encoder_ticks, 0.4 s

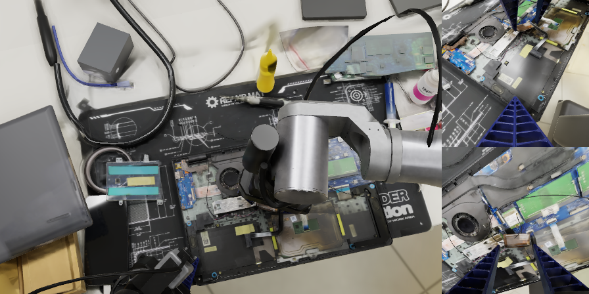R joints -68 -50 63 -104 -75 82 12, 340 -111 34, 3 5 -100, -56 -82 -6, 53. L joints 5 28 -18 -130 47 63 125, 286 42 26, 37 -68 -63, -88 -47 -1, 0. Camera 208 20 933, 28 -9 -96, -31 -95 0
1279,1483,2760,867,1197,2984,2182,53,2111,2366,1847,564,2583,2764,3467,0

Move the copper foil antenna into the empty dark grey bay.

1287,1486,2766,874,1205,2975,2175,52,2111,2366,1847,564,2583,2764,3467,0
